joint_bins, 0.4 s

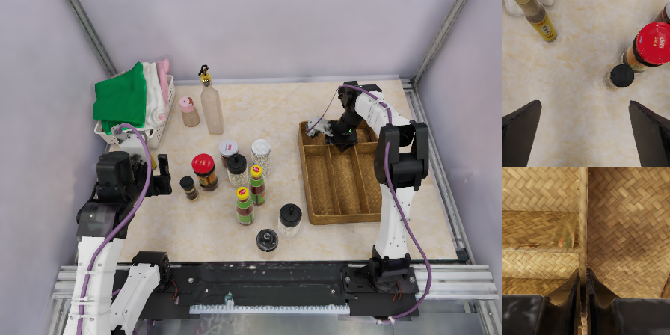R joints 7 125 102 -67 -14 -85, 418 -249 41, -3 25 -97, 100 4 -2, 5. L joints -3 38 53 -50 -2 -1, 217 305 230, 81 1 -58, 0 -100 -1, 88. Camera -175 13 952, 50 4 -87, 1 -100 -4

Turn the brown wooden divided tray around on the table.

128 129 130 126 127 129 130 128 128 128 128 128 128 255
